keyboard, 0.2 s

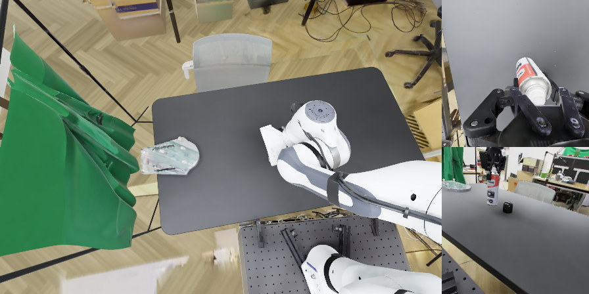R 244 765 220, 2 100 -1, -19 1 98, 53. Camera 928, 0 95 30, 100 0 0

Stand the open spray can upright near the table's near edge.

> d22 s11 x41
